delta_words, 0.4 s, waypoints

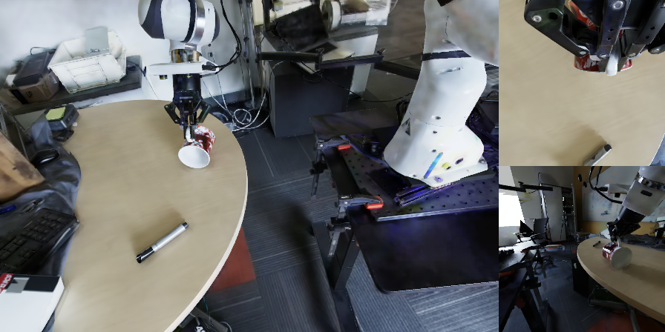R -214 443 591, -6 79 -62, 99 -1 -11, 13. Camera 559, -7 70 71, 99 10 0

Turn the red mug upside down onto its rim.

R left 6 down 10 near 59 tipaway 29 tipright 3 close 13
